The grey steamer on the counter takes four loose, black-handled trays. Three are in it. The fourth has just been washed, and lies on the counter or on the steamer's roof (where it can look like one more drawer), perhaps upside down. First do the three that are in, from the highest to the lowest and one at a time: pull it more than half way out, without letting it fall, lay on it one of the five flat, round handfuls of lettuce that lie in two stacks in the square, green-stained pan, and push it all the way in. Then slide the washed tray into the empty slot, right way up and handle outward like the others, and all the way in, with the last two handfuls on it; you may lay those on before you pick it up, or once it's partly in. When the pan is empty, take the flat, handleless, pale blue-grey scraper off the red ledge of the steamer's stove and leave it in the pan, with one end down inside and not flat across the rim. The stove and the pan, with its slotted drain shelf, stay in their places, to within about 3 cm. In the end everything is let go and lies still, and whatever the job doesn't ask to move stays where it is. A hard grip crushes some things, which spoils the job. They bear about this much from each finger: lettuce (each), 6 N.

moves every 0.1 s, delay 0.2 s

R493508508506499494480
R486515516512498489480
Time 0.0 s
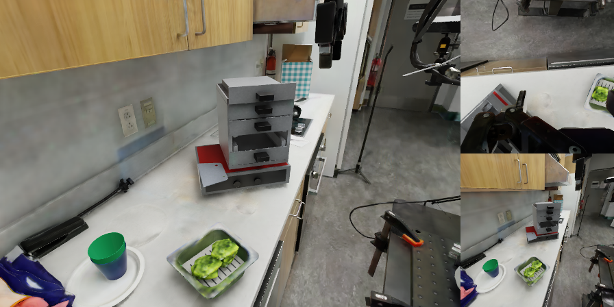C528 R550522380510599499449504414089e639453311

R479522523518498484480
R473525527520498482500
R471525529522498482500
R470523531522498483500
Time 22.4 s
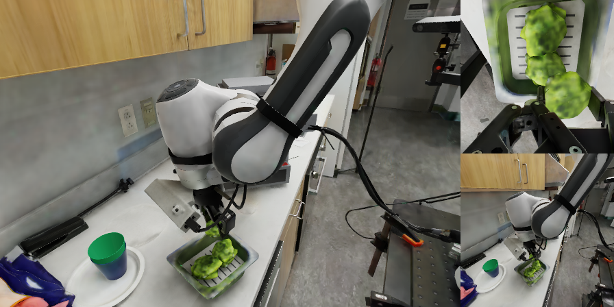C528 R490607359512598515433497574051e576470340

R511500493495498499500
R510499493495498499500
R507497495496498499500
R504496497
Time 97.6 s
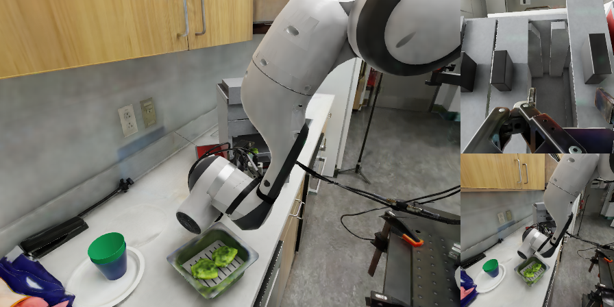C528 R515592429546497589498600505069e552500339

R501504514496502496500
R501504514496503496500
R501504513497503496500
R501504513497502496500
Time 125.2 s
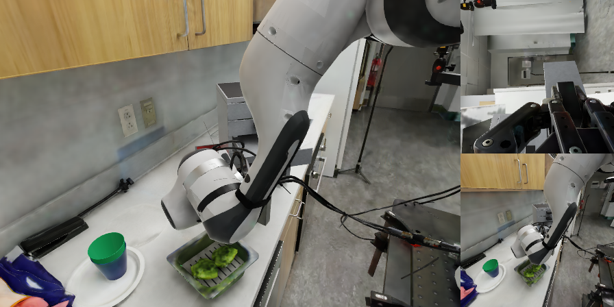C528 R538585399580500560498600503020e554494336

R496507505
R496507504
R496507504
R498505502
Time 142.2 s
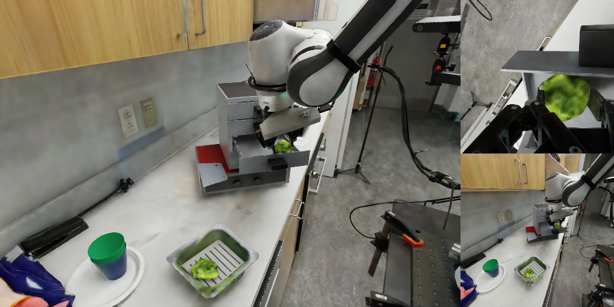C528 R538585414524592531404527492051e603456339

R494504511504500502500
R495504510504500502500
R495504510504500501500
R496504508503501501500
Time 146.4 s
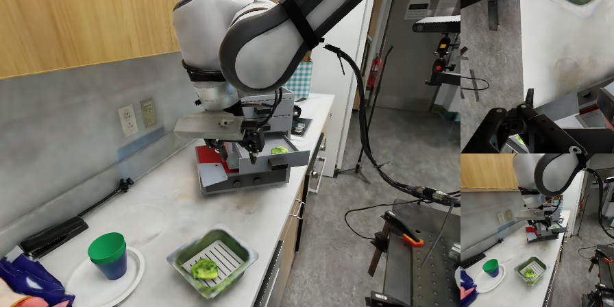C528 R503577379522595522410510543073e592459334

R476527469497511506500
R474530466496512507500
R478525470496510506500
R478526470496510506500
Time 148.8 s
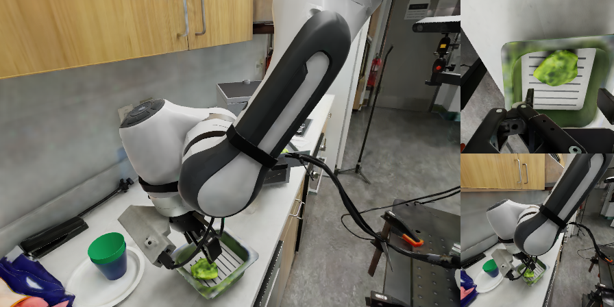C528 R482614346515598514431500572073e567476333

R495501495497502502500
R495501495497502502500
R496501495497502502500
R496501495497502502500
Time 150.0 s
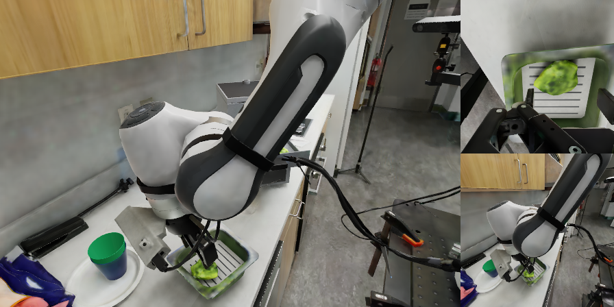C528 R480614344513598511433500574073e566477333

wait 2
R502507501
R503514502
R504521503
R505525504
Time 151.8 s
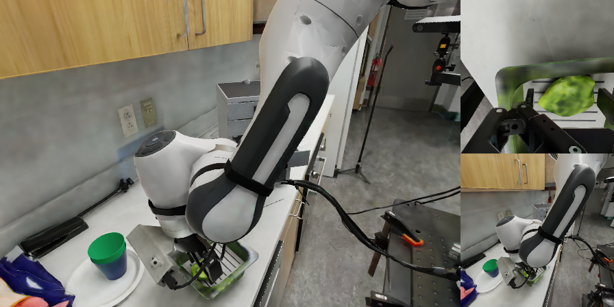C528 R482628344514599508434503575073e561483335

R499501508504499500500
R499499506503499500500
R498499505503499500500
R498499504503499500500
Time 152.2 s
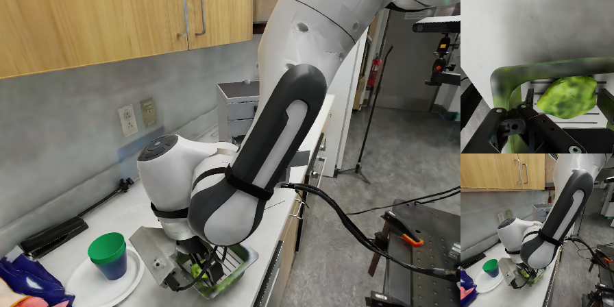C528 R483629345514599509434503575073e561484335

R498499504503499500500
R499499502
hold
hold
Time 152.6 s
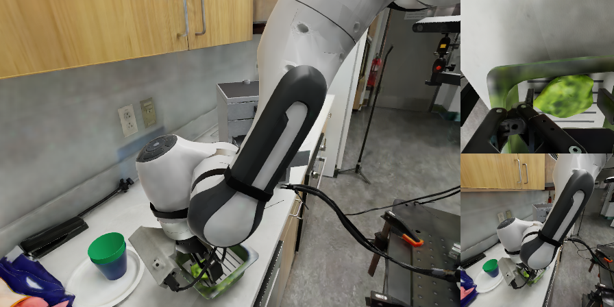C528 R482629346513599510433501575073e561484334

R501500502
R501500502
hold
hold
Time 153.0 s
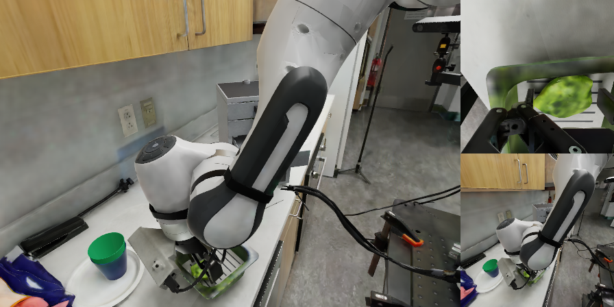C528 R482629346513598511433501574073e560484333

hold
hold
R501500500500500500478
R501500499500500500478
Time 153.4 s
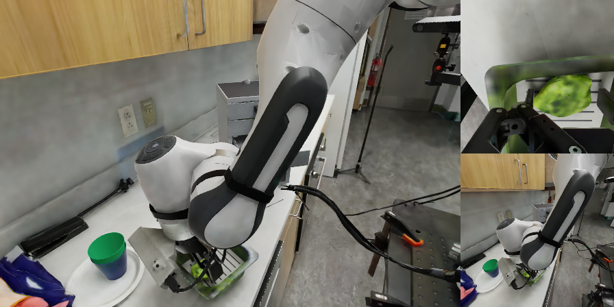C528 R482629346513598512433500574073e560484333

R501500499500500500479
R501499499
R499484497
R496468495
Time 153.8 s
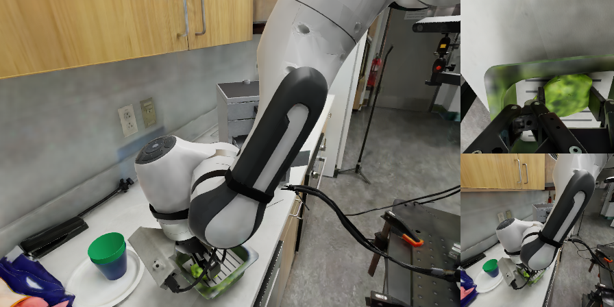C528 R482629346513598512433500574051e561483333

R495453494
R496441494
R502435502
R507434510
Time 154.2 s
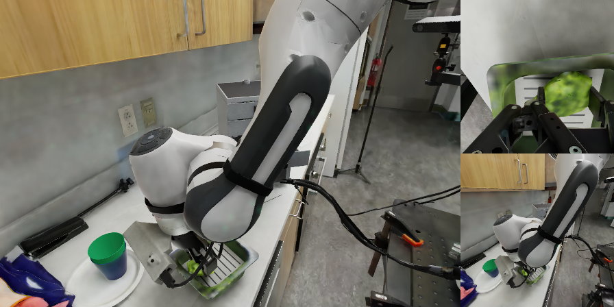C528 R480621346512598513433498574051e563480333

R509452509497500499500
R511472504496500499500
R511489497495499498500
R511498493495498498500
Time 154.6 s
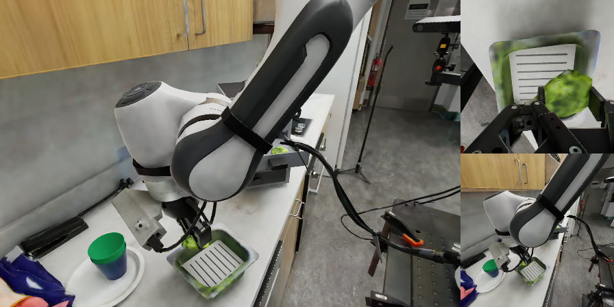C528 R478605350511598516434496575051e569474332

R510499491495498498500
R508498491495498498500
R506497494496498498500
R505495497
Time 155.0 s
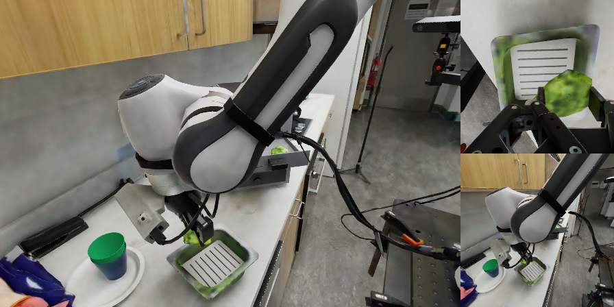C528 R480605350512598514434498575051e570473332

R503495499
R502496500
R501498500
hold
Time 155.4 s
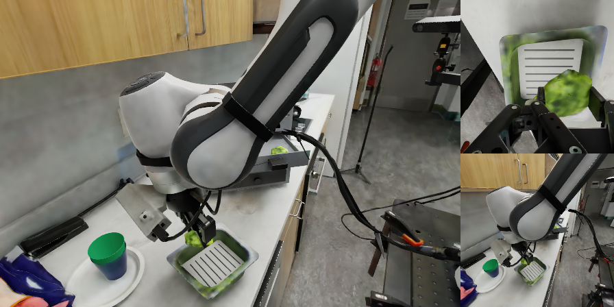C528 R481604349513598511433501574051e571472333

hold
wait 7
R506487516502493499500
R514474532503485497500
R521460548504479496500
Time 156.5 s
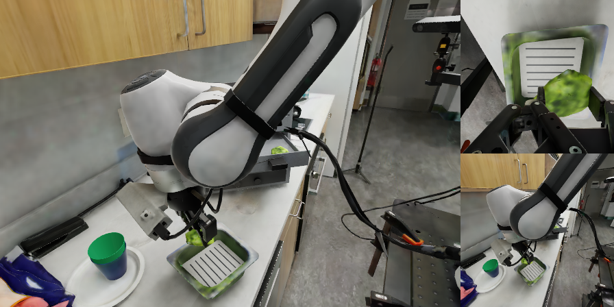C528 R481604349514598511432501574051e572471333

R526451558506476496500
R529448560507475496500
R530448558507475496500
R530451555507474495500
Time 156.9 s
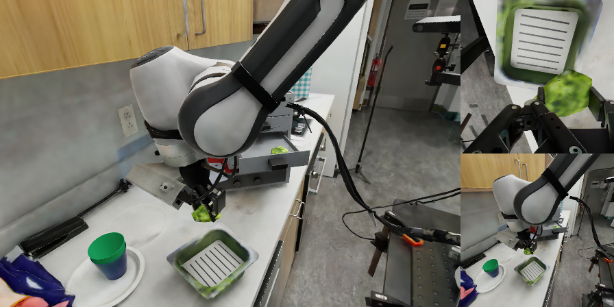C528 R486593363514598516418503557051e578467335

R529453555507474495500
R527462552507476495500
R524470550507478496500
R520478542506481496500
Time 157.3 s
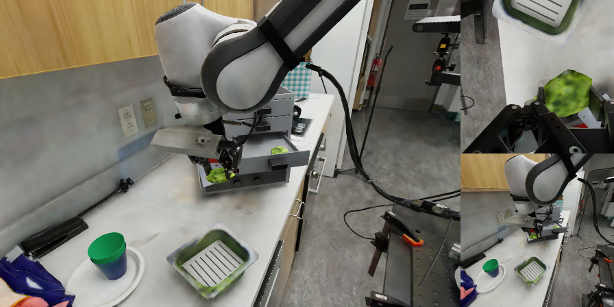C528 R493580377514596522407505537051e587461335

R518485542506481496500
R515489544506480497500
R512492541506482498500
R513495544506482498500
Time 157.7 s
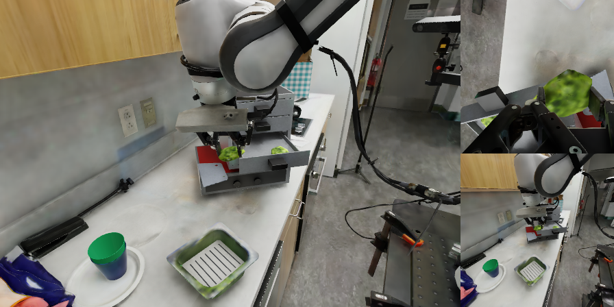C528 R499574389514595528402508519051e593459335

R514497545506481498500
R512497541506482498500
R519503537505483499500
R525508533505485499500
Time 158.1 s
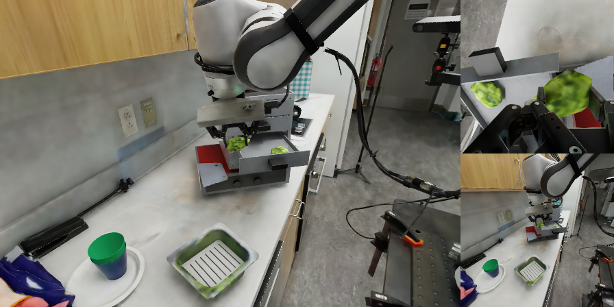C528 R504573403511594534401512500051e595458337

R530512529505486499500
R530516522505489499500
R525517514504491500500
R519515508503493501500
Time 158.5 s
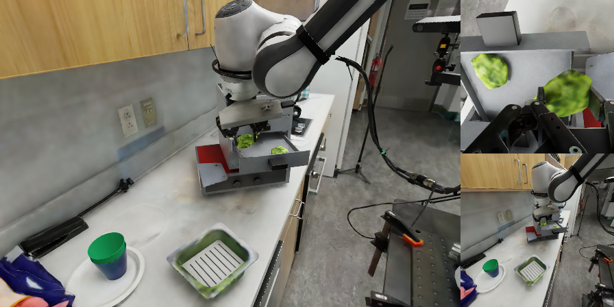C528 R511577412509592537402514489051e597458339

R513512505503495501500
R508506504503496501500
R504505505503497501500
R501504505503497502500
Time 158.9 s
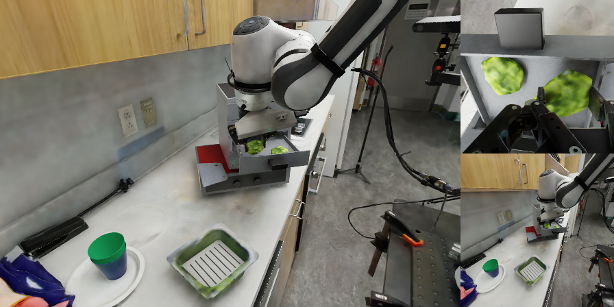C528 R517583414508592538402515485051e598458340

R500506506503498502500
R500507506503498502500
R500509506502499502500
R499510506502499502500
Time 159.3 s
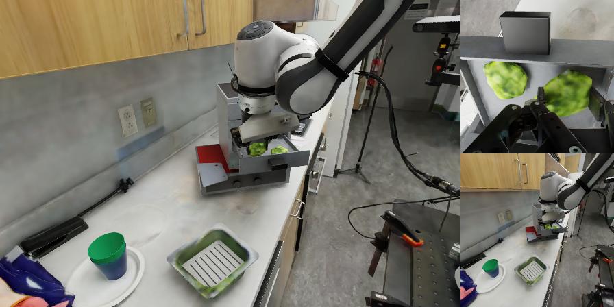C528 R518584413508592538403515483051e598458340

R498510507503499502500
R496508507503499502500
R496506507503500502500
R495504506503500502500
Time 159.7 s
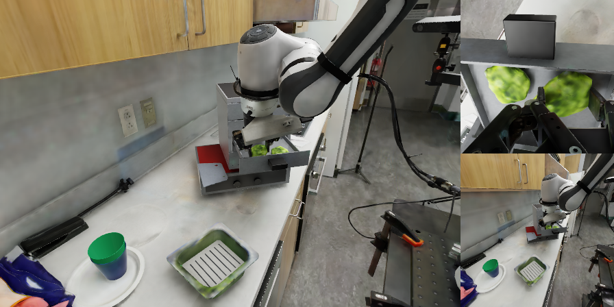C528 R519586414508592538403515482051e598458340

R495503506503500502500
R495503506503500502500
R495503506503500502500
R496503505
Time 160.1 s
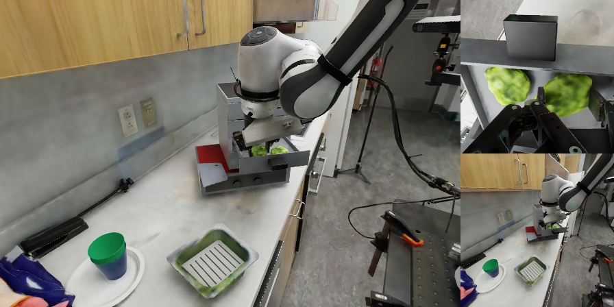C528 R519587414507592538403515482051e597458341

R497502503
R497501502
R497499501
R498498500
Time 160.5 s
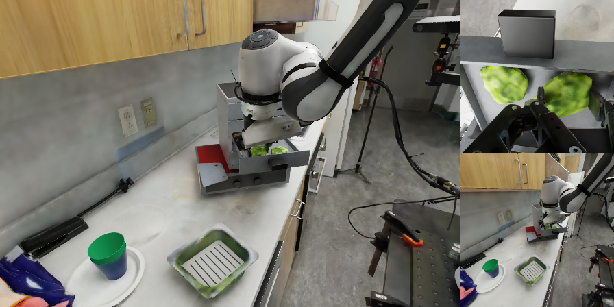C528 R519588415506591540403514482051e597458341

R498498500
R498498501
R498498501
hold
hold
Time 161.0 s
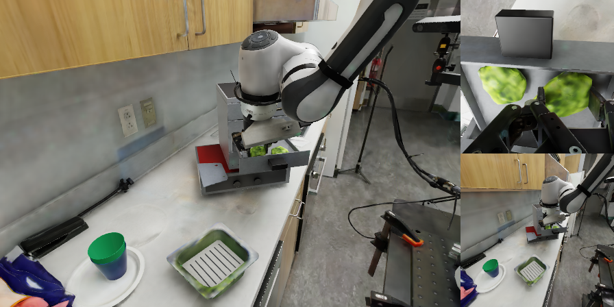C528 R518588415506591540403514482051e596458341

hold
hold
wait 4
R501501500500501500517
R501500500500501500517
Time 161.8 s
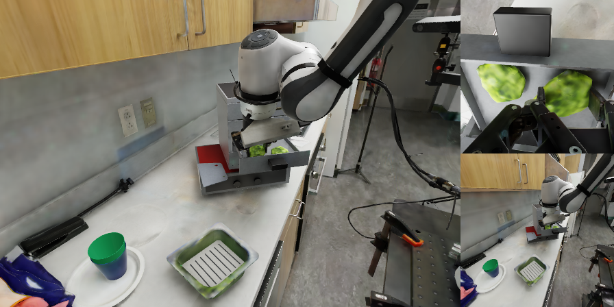C528 R518587415506591540403514482051e596458341

R501483497502498493517
R502467495505495486500
R500459488508492481500
R499457481509490479500
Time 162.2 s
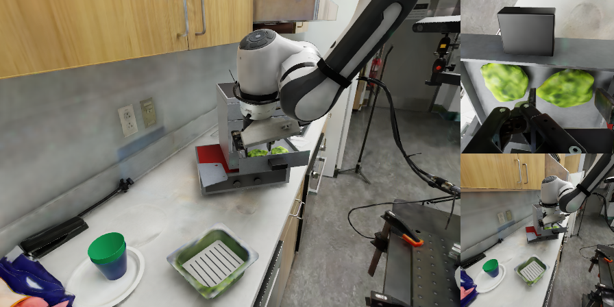C528 R519586415509591541403517483068e596458341

R499467473509489478500
R501478468508489477500
R501487467507489477500
R500492467507489476500
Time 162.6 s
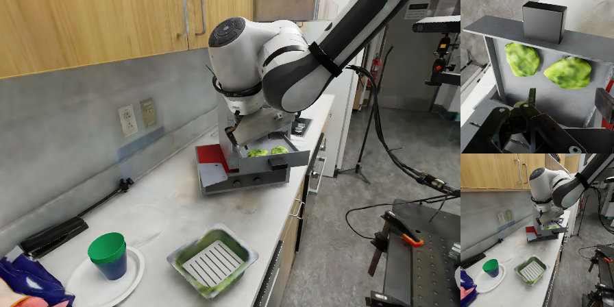C528 R518575409527581553412542480069e595458336

R498496469507489476500
R496499470507490476500
R496505474507490475500
R496509477506490475500
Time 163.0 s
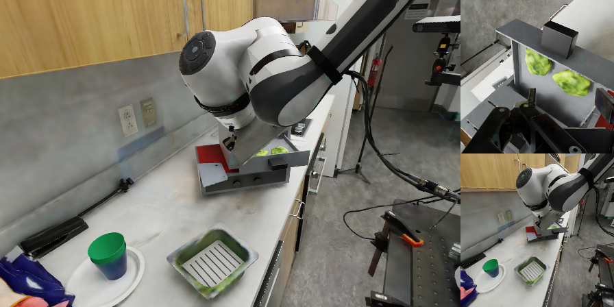C528 R519572400537569562423561479069e591459333

R497518483506490474500
R498525488506490474500
R499533493506490474500
R500539495506491473500
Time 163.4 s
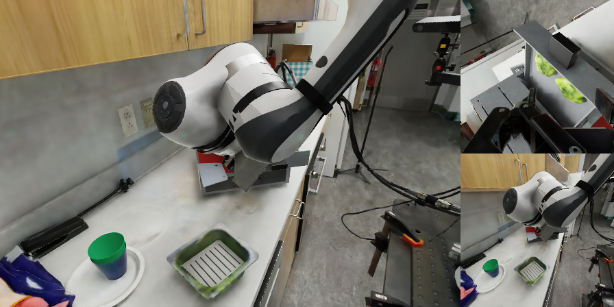C528 R518574392546550573444580481069e580465331

R501541497506491473500
R501542497506492473500
R500542497506492473500
R500541497506492473500
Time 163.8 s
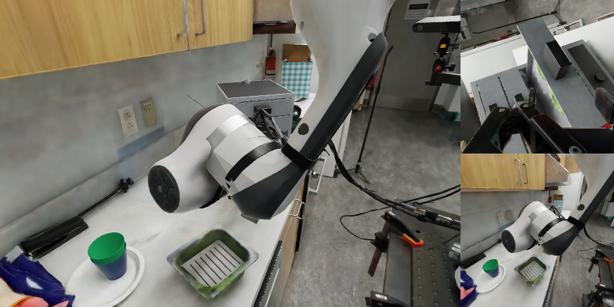C528 R519583391549533581463592485069e568474330

R501535506505494476500
R502529515503495479500
R504517525501497485500
R505506532498499490500
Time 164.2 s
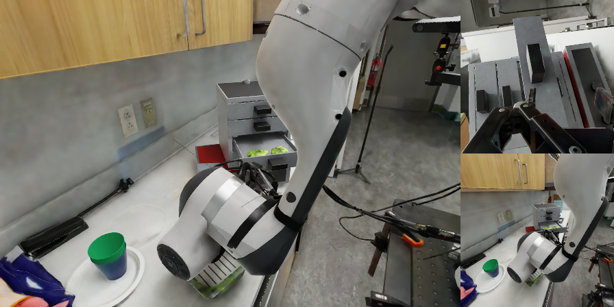C528 R519595391547514587485599493069e557487328

R503499539497501493500
R500497543495501495500
R499501544494501496500
R498504546493501496500
